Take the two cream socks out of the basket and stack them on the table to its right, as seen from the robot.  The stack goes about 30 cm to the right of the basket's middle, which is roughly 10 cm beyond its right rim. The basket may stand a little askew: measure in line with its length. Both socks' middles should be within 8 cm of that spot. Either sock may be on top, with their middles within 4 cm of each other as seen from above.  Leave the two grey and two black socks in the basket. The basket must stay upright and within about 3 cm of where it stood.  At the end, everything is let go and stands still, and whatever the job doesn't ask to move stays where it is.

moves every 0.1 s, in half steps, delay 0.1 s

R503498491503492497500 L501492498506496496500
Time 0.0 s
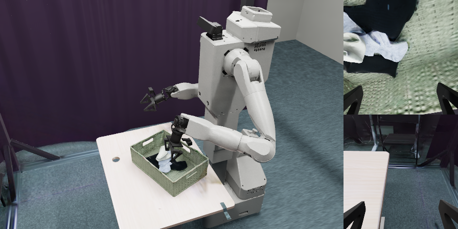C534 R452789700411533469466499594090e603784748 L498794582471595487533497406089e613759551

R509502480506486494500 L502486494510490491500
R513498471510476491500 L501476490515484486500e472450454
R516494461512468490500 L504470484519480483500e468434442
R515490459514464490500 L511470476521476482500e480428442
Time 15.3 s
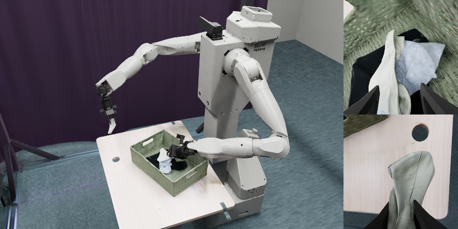C534 R413783642525593473407515466026e463716743 L499811604449568553586546523041e632757554

L500500500500500500466
L500500500502500501486
L500500500502500501487
L500500500500500500487
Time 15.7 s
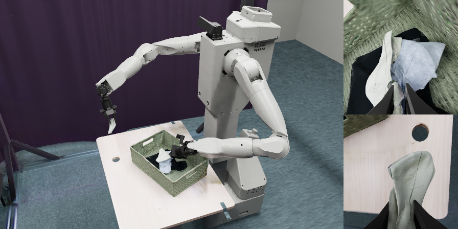C534 R413783642525593473407515466026e463716743 L499811603449568552586546524013e632757554

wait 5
L500476500
L500454500
L499418504
L501400503
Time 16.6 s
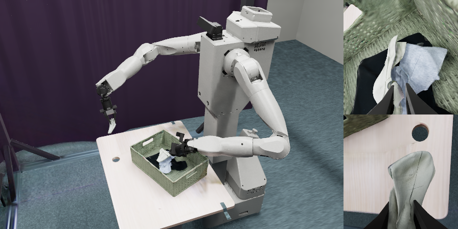C534 R413783642525593473407515466026e463716743 L499805604448568552585546525013e632755553

L501388504
L501388504
L488394517
L475398529497500501490
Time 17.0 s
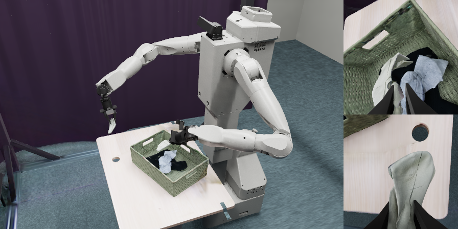C534 R413783642525593473407515466026e463716743 L498784604449568552585546525013e631750547

L462422542486496510490
L455444550475492517490
L470468536483494513490
L463472538487494512490
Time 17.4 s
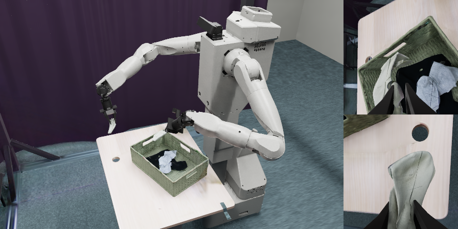C534 R413783642525593473407515466026e463716743 L492771612443571542582553522013e621752547

L453482543480492514490
L453482547481494512490
L451472553483494513490
L446478549479492516490
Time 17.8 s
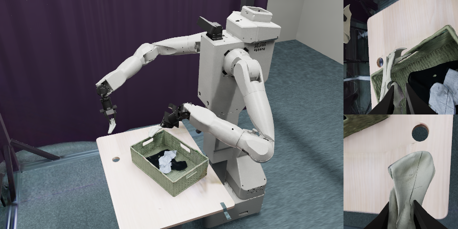C534 R413783642525593473407515466026e463716743 L485770619436571529577561519013e610759550

L448480549482494515490e426542541
L450484550483492513490e426544548
L445492553480490514490
L456498550483494511490
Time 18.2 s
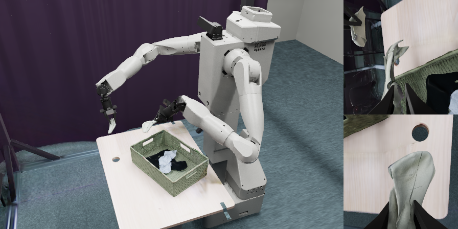C534 R413783642525593473407515466026e463716743 L475768629428568514569571513013e596766558

L454500541483490511490e440540559
L450512539480484510490e444550580
L462524540485486505490e459548579
L470538553491484501490
